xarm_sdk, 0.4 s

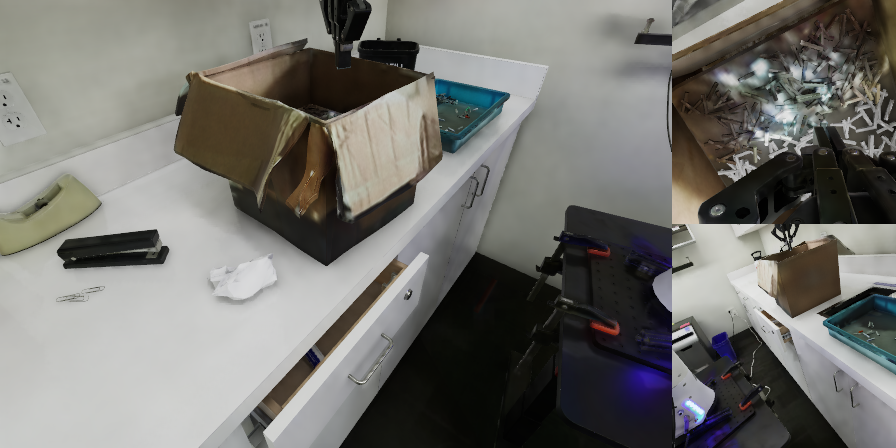R 658 88 284, 0 0 -100, -77 63 0, 4. Camera 398 623 439, 35 -68 -64, -89 -45 -1
arm.set_servo_cartesian([658.3, 87.7, 284.2, 179.9, -0.1, -129.3])
arm.set_gripper_position(43)

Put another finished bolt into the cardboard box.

arm.set_servo_cartesian([658.2, 87.7, 284.2, 179.9, -0.1, -129.2])
arm.set_gripper_position(195)
